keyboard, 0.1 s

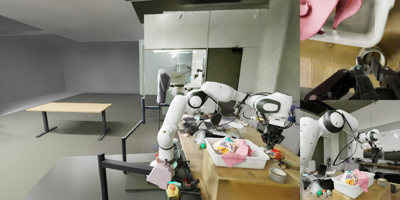R 749 472 806, -4 100 0, 100 4 6, 16. Camera 913, 0 20 98, 100 0 0

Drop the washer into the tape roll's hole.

> d3 f7 s4 x16
